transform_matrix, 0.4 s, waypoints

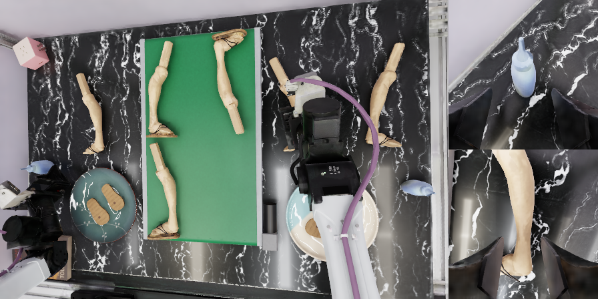R 503 -251 42, 54 14 -83, 24 -97 -1, 47. L 373 470 43, 77 57 -29, 59 -80 -2, 75. Camera 453 -198 705, -1 20 -98, -1 -98 -20
right matrix: 0.806 0.235 0.543 0.503 0.191 -0.972 0.138 -0.251 0.560 -0.008 -0.829 0.042; gripper: 0.047
left matrix: 0.242 0.594 0.767 0.373 0.155 -0.804 0.574 0.470 0.958 -0.020 -0.287 0.043; gripper: 0.075

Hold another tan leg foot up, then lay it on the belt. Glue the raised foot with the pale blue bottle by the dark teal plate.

right matrix: 0.798 0.227 0.558 0.509 0.184 -0.974 0.133 -0.251 0.574 -0.003 -0.819 0.024; gripper: 0.046
left matrix: 0.226 0.584 0.779 0.391 0.145 -0.811 0.566 0.481 0.963 -0.015 -0.268 0.043
